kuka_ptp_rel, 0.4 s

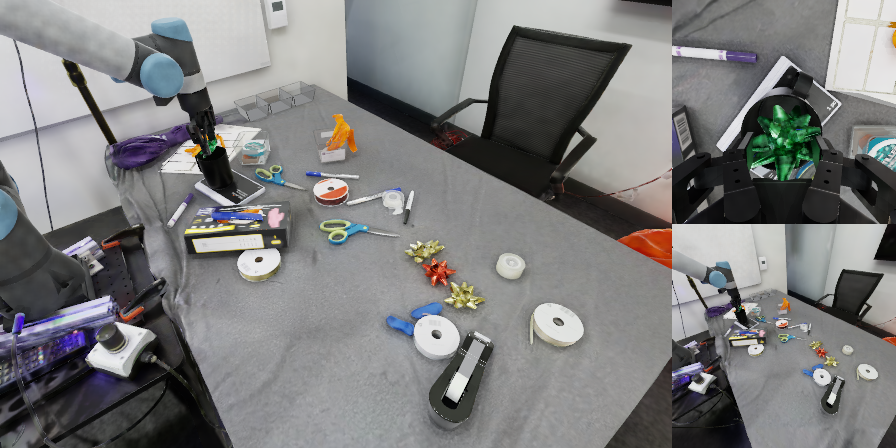R joints -172 -81 120 -129 -90 225, 451 196 149, 0 0 -100, 61 79 0, 49. Camera 271 -718 617, 39 62 -68, 82 -57 -5

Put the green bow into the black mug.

PTP_REL {A1 0.04, A2 0.12, A3 0.16, A4 -0.45, A5 -0.03, A6 0.31}
GRIP(63.1)
